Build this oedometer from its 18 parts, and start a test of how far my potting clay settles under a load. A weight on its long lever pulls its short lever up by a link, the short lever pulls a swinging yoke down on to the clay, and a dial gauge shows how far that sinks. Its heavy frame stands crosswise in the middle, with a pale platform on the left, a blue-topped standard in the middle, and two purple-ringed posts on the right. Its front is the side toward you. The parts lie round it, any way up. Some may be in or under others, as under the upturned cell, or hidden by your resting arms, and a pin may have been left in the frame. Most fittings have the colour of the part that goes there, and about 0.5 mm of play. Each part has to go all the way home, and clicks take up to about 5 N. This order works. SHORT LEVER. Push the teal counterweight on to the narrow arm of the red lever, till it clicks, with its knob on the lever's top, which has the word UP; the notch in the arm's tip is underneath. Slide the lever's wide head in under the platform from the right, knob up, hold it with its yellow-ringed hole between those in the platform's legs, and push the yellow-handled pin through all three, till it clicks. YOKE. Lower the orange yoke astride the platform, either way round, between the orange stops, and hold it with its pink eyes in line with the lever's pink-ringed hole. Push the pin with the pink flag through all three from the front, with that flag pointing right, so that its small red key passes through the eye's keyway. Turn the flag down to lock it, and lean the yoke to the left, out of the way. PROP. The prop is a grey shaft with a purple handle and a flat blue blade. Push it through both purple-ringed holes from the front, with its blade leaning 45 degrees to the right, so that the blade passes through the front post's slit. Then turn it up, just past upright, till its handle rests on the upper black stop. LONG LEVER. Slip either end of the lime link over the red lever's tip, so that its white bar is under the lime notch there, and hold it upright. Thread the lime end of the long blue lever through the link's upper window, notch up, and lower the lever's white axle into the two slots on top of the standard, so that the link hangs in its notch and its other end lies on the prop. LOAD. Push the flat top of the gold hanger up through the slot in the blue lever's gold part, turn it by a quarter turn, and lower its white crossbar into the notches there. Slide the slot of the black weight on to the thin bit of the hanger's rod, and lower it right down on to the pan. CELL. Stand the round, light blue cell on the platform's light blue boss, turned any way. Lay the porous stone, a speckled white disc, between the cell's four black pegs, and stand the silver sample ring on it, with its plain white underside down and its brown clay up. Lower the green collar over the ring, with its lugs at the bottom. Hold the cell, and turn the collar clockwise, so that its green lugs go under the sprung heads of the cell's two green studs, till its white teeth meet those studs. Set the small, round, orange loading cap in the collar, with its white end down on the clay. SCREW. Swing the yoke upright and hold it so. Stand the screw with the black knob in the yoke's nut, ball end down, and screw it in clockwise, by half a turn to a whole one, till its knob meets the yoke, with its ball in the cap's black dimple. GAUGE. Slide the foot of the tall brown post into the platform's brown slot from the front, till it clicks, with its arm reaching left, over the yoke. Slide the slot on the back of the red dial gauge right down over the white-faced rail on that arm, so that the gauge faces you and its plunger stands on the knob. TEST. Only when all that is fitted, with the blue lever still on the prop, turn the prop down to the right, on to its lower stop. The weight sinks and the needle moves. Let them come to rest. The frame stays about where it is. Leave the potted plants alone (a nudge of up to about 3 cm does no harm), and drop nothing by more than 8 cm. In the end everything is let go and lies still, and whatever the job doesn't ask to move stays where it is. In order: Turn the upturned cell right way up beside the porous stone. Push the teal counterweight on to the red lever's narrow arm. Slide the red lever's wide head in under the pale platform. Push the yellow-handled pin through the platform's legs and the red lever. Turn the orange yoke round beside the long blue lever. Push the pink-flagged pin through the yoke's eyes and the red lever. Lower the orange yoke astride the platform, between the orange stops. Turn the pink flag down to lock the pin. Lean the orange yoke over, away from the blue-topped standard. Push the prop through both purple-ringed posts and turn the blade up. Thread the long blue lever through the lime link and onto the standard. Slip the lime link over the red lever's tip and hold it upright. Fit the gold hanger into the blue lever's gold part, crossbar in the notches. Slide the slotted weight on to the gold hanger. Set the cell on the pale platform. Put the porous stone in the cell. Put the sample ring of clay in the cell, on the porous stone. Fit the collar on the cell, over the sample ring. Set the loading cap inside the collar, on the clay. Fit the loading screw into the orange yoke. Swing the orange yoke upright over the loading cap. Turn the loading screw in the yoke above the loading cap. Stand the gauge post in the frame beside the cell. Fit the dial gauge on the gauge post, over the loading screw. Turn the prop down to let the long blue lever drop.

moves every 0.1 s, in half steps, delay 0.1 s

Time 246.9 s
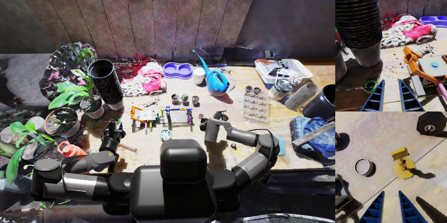C559 R575773387520582554582516445022e615696320 L428745376506533594600502493021e387674281

R534512528512528455500
R512506520507516474500
R497502507501504494500
R503494504
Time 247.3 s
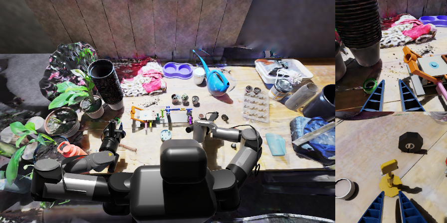C559 R581776391547571553575500434022e603704330 L428745376506533594600502493021e387674281

R501496504
R501496504
R500496502
R500496502
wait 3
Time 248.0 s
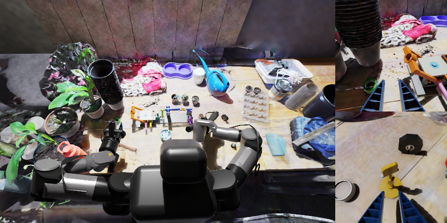C559 R581775391547571553575500434022e603704330 L428745376506533594600502493021e387674281

hold
R510514510500496500500
R518530521500492500500
R526534518
R523530514
R514522512
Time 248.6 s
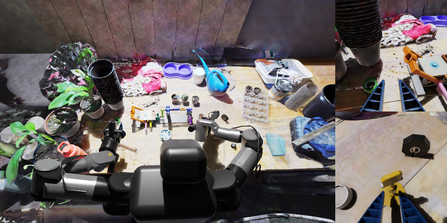C559 R584780395545571555577500436022e604705329 L428745376506533594600502493021e387674281

R509518506
R502512502500500500478
R500506500500500500478
R498504498498500500491
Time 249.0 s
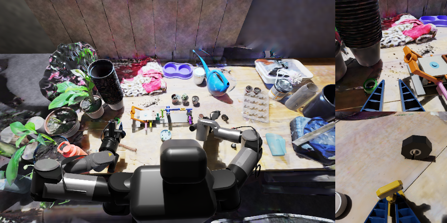C559 R586782397545571555577500436007e604705328 L428745376506533594600502493021e387674281

R498504498
R498504498
R498504498
R498498498
R498494498
R498478498
